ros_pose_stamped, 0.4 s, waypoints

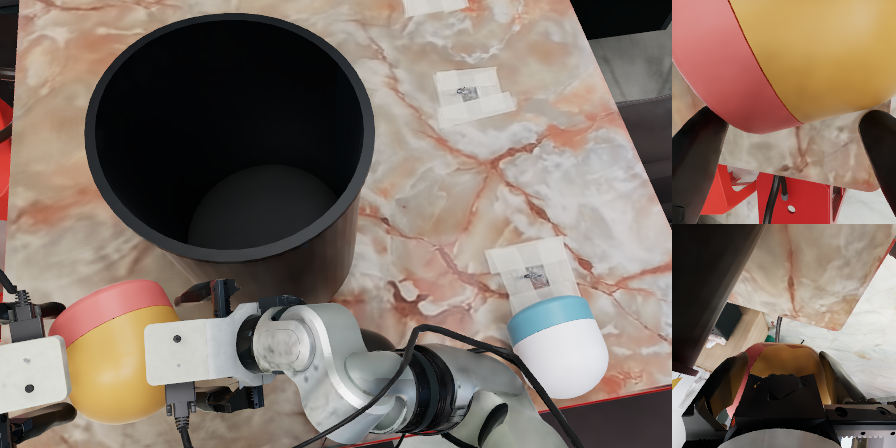R 250 74 459, 34 65 -68, -93 12 -35, 73. L 257 183 484, 29 -41 -86, -93 8 -36, 73. Camera 64 -22 1044, 42 -11 -90, -24 -97 0
right_pose: {position: {x: 0.2501, y: 0.0742, z: 0.4588}, orientation: {x: -0.651, y: 0.645, z: 0.117, w: 0.381}}
right_gripper: {position: 0.0726}
left_pose: {position: {x: 0.2569, y: 0.1826, z: 0.4837}, orientation: {x: 0.627, y: -0.734, z: 0.261, w: 0.022}}
left_gripper: {position: 0.0726}

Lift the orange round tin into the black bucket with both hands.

right_pose: {position: {x: 0.2778, y: 0.0647, z: 0.5636}, orientation: {x: -0.681, y: 0.576, z: 0.107, w: 0.440}}
left_pose: {position: {x: 0.2793, y: 0.1517, z: 0.5841}, orientation: {x: 0.619, y: -0.720, z: 0.313, w: -0.025}}
left_gripper: {position: 0.0725}
